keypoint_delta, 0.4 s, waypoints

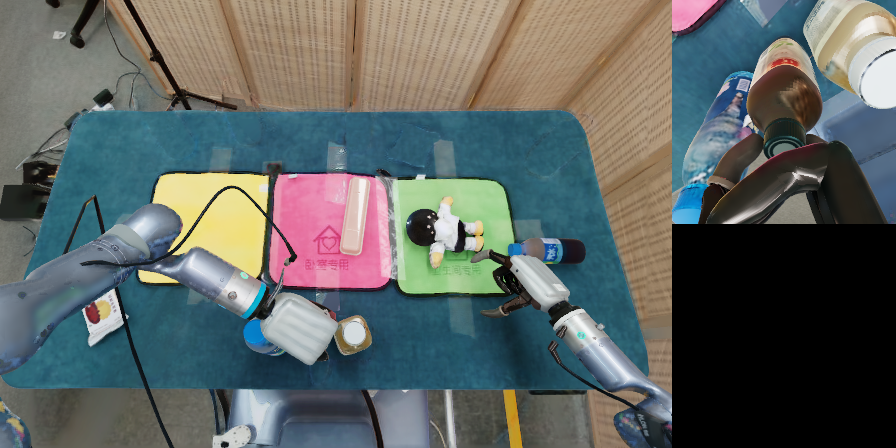R 286 728 130, -90 43 -8, -8 0 100, 92, tips -36 80 127, -42 157 133, -48 85 91, -60 85 75, -70 83 58. L -53 677 39, -16 97 -20, 79 0 -62, 29, tips 30 94 114, 52 120 133, 49 82 87, 57 80 67, 73 82 57. Camera 856, 0 94 34, 100 0 0

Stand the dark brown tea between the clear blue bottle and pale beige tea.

R500500500501500494500500506t500500500i500500500 L501499500524500482477500517t502496505i501511502
